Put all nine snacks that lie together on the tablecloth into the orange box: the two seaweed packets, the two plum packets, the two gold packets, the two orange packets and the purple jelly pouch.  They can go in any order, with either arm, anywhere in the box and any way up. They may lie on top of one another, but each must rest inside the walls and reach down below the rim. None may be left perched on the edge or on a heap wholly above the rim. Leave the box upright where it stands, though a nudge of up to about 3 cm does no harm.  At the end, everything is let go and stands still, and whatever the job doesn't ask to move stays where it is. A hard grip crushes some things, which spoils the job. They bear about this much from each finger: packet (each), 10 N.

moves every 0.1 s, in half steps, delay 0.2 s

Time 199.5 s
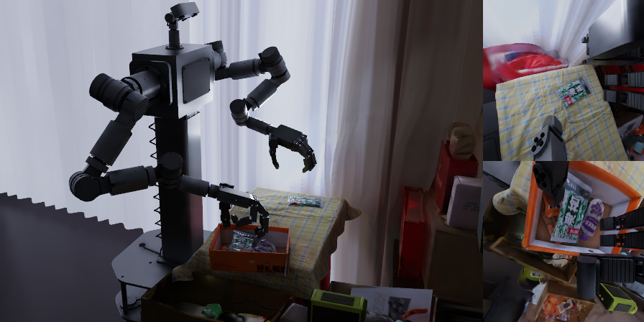C520 R497695625492600500413493549080e384648597 L548684742490599502599510489096e538599796

hold
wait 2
L504502499499502499500e500500500
L516504499496502496500e500502500
L530508496494504491500e499504501
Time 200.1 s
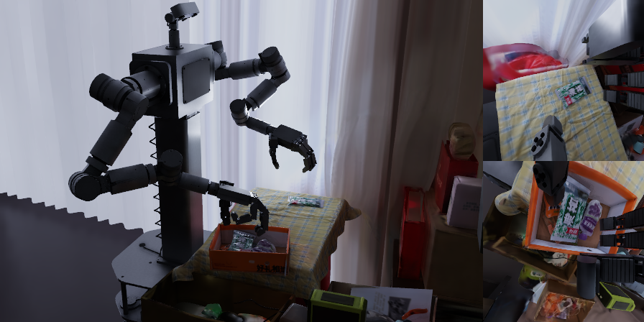C520 R497694625493600500413493549080e385648596 L549684742490600502599510489096e538599796

L540510495493510487500e499506501
L547512496492514486500e499506501
L550512496492518486500e497506500
L547514496494524483500e496506499
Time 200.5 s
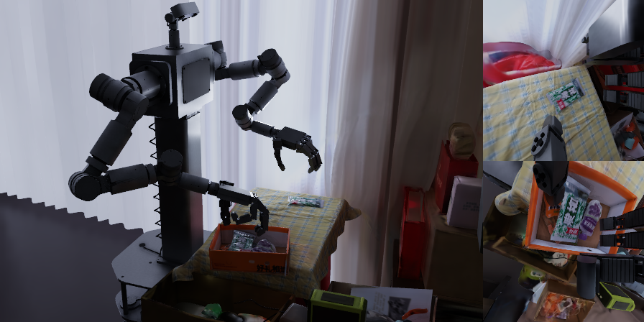C520 R497694625493600500413493549080e385648596 L557686741498600496598501483096e537600796

L538514499497530483500e496508499
L527518502500536486500e496506499
L520520506506538489500e494504497
L508524511511540492500e493502496
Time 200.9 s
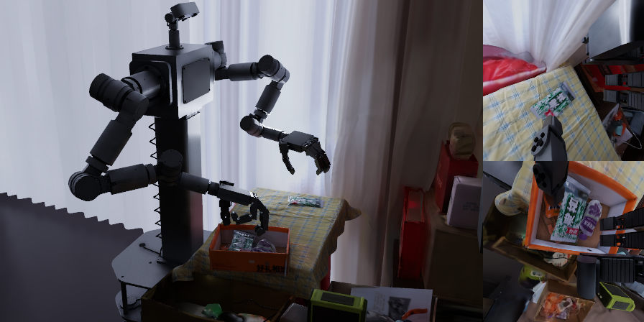C520 R497694625493600500413493549080e385648596 L565689741508599492592490463097e536601796

L501526516513538493500e492502494
L496528518516534496500e493504493
L491526520516528499500e494502494
L493520518513520499500e496502496
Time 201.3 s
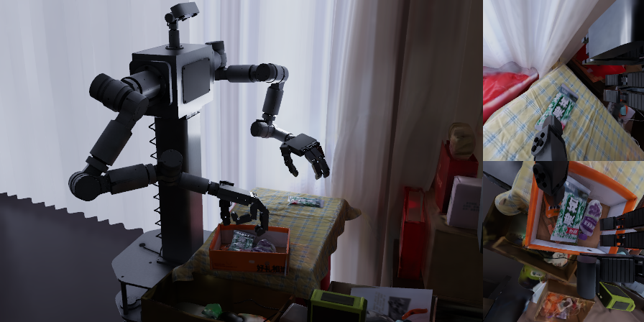C520 R497694625493600500413493549080e385648596 L566694744510599498578491438097e535601795

L494512511507512499500e497502497
L499504504503506500500e499500499
hold
hold
